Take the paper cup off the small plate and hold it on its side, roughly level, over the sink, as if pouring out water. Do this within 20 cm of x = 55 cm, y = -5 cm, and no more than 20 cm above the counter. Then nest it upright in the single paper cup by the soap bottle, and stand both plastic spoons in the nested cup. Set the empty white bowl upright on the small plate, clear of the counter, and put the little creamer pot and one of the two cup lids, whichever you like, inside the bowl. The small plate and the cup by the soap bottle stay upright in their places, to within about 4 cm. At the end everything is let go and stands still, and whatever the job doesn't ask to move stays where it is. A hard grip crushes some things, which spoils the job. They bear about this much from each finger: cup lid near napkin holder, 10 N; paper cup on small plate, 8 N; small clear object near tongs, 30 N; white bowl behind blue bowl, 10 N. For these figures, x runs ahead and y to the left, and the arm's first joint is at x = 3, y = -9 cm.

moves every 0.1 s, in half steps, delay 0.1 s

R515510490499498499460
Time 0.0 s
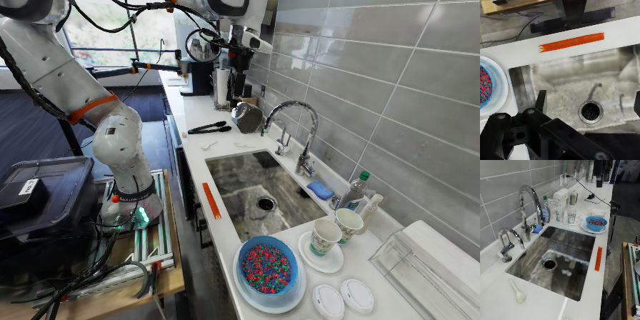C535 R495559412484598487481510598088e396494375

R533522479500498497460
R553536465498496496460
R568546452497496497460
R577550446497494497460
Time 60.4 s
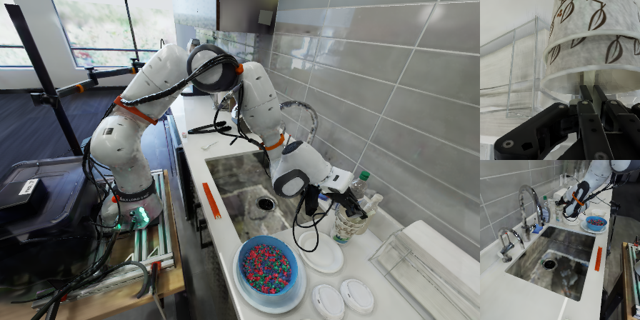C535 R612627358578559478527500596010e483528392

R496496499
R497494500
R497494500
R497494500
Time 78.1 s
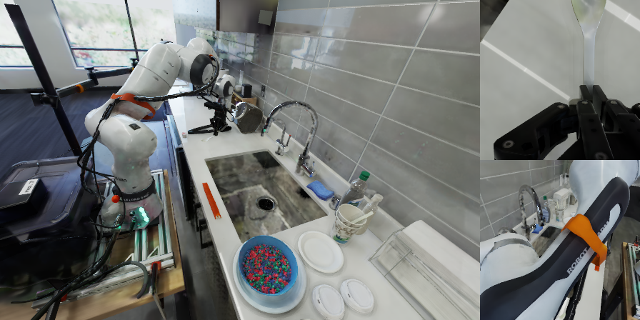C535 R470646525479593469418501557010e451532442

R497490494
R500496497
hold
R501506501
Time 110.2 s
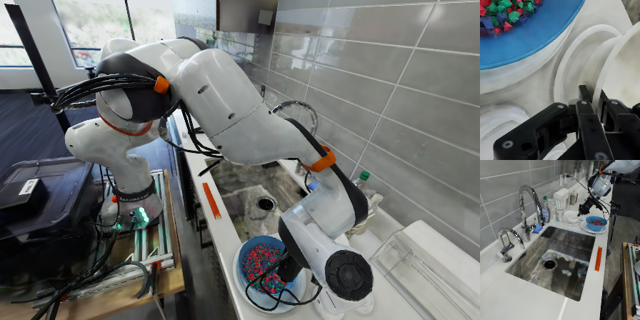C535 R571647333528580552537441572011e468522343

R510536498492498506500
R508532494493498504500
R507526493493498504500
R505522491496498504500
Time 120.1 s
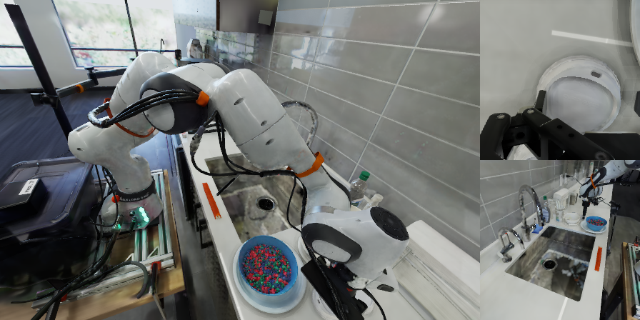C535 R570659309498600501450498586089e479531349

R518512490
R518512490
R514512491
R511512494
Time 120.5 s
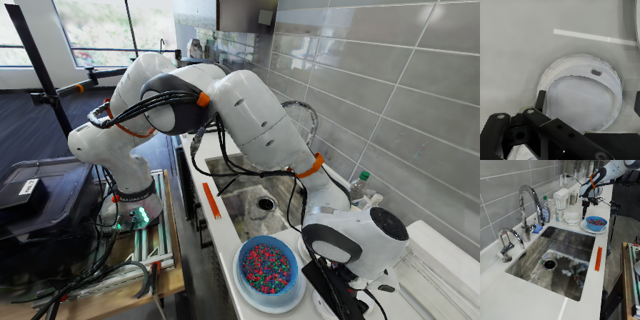C535 R572659308499600501450499586089e479532349

R504510496
R501510499
R499510499
R497510500
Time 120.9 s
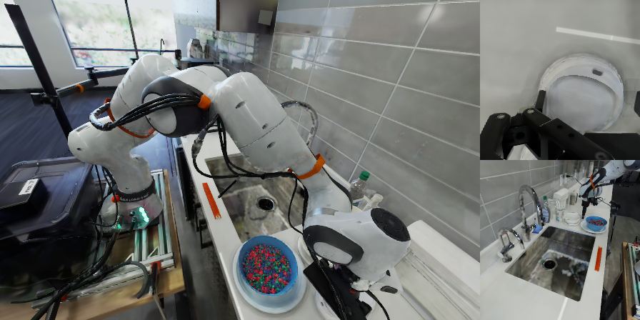C535 R573659307500600500450500587089e480533349

R497510500
R496510502
R494486500
R494462500
R496430502
R496398502
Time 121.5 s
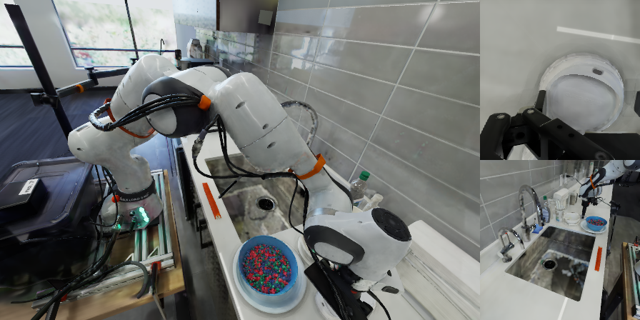C535 R574658307501600500450501587089e479532349

R499382501
R503376503
R497406506
R492440509
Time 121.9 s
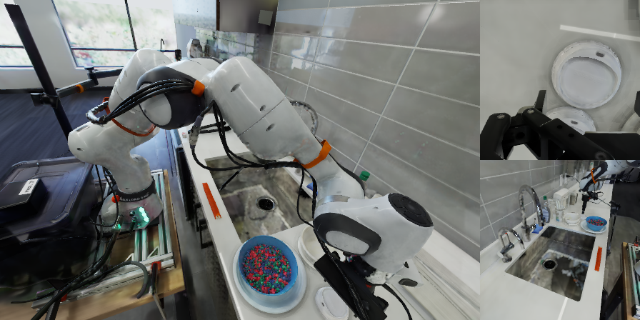C535 R577646305502600499450502587089e478529350

R486468512
R483482512
R483484512
R485484513
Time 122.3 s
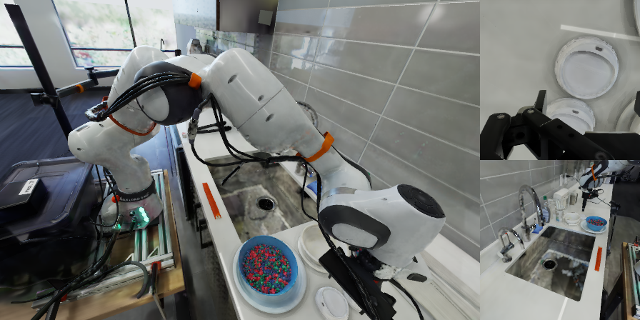C535 R577643305501600499450501586089e477527351

R487482510
R489482509
R492486506
R493492504
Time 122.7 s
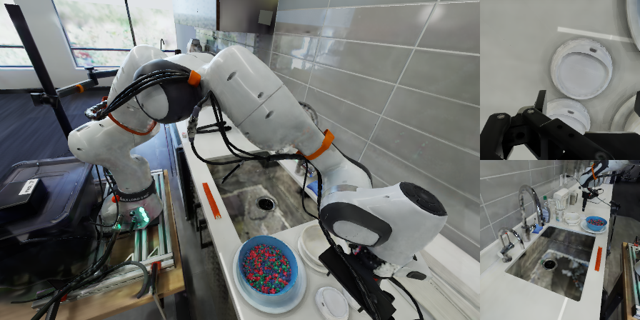C535 R576641306500600500450500586089e477527351

R493498504
R494504503
R497504503
R499504501
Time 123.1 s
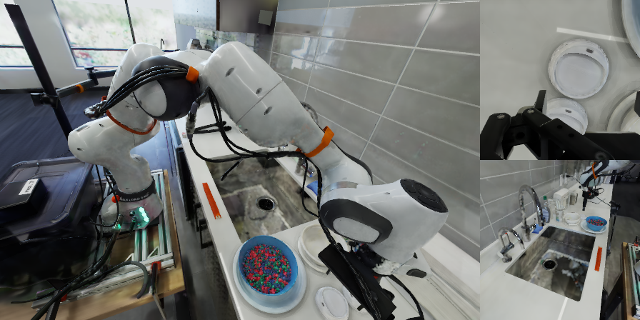C535 R575640307499600500450500586089e476526351

hold
hold
R504498498
R504498498
R504500498
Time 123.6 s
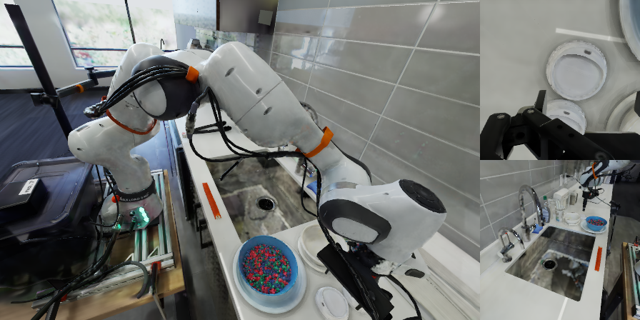C535 R575640307499600500450499586089e476526351

R504502498
hold
hold
hold
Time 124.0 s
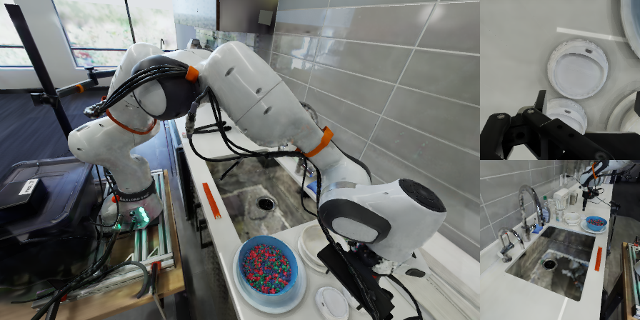C535 R575640307500600500450500587089e476526352

R500524497
R498546493
R498568493
R501578490
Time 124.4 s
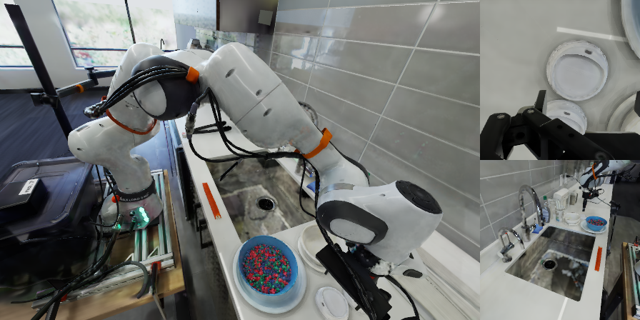C535 R575643307500600500450500587089e477527351

R504578490
R507558490
R507548490
R510538490
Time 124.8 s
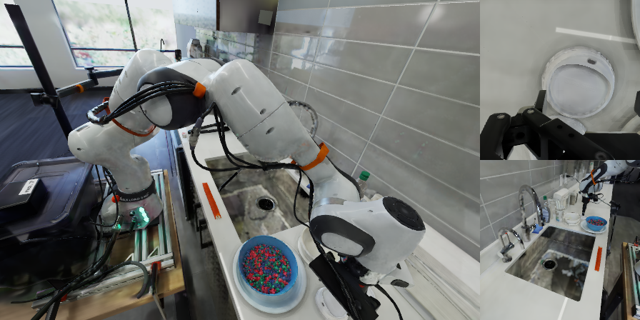C535 R574653307500600500450499587089e478530350

R510534490
R511532488
R511532488
R511532488
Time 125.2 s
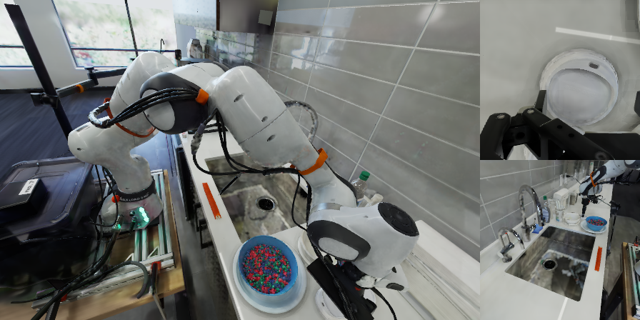C535 R574656307500600501450499587089e479532350

R511532488
R512532487
R512526487
R512520487
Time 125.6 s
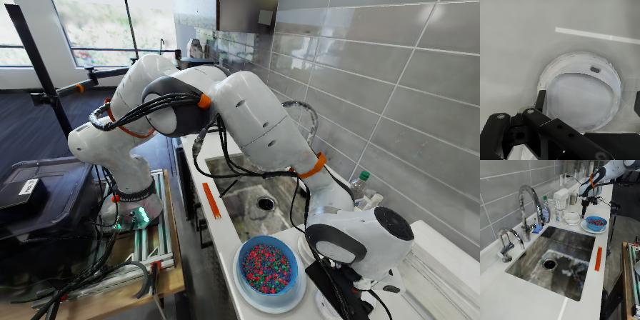C535 R573659308500600501450499587089e480533349

R514514486
R514512486
R512512487
R512512487
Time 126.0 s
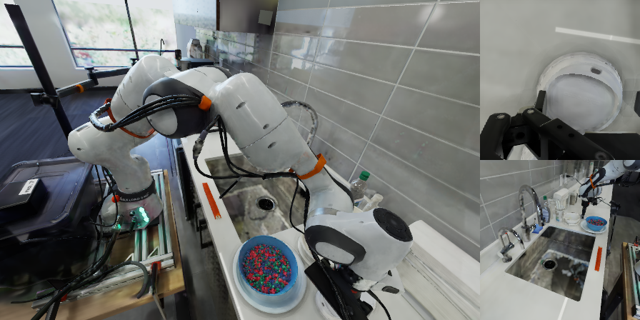C535 R574659307500600501450499587089e480533349

R511512488
R507512490
R501510493
R497510497
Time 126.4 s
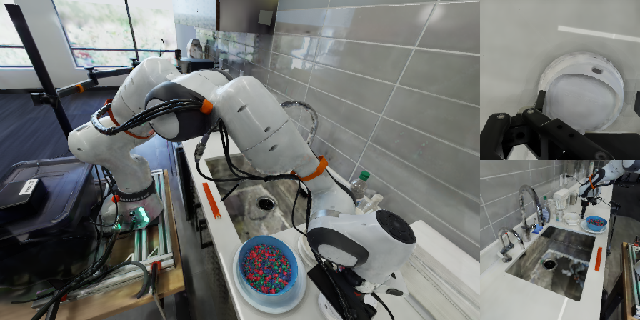C535 R576659306501600500450501587089e481535349

R494510500
R492508503
R490508502
R489508503
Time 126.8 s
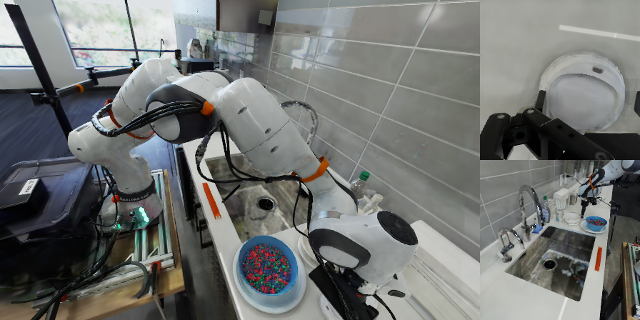C535 R577659305501600500450501587089e481535349

R489508503
R489484503
R489460503
R492426503
R492394503
R500380500
R506380497
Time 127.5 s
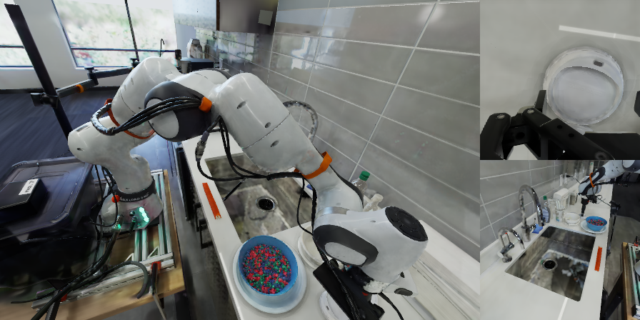C535 R578652304501600500451501587089e480534349

R501412501
R496446504
R489474509
R486486509
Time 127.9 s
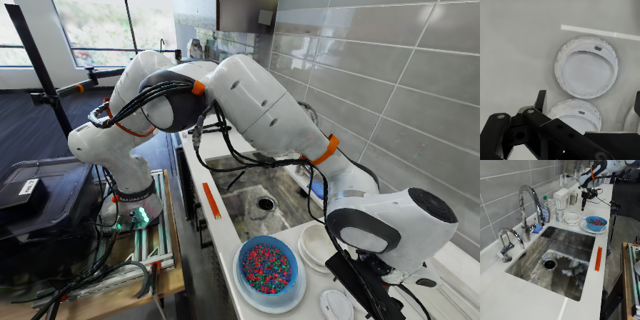C535 R580642303501600499451501587089e479531350

R487486510
R487486510
R489486509
R490486507
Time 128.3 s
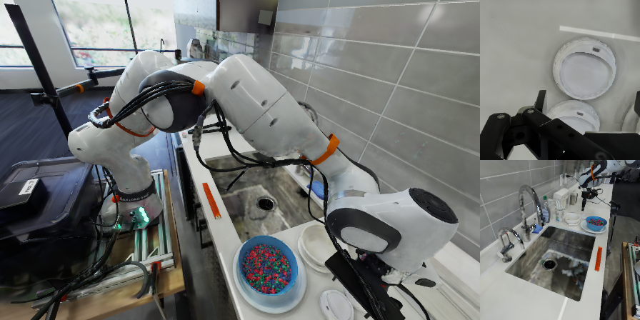C535 R579643304500600500451500587089e479530350

R493486507
R493490507
R493496507
R493500504
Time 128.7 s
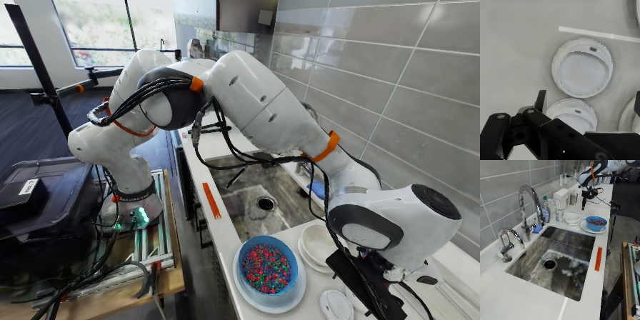C535 R579640304500600500450500587089e478529350

R496504502
hold
hold
R503500497
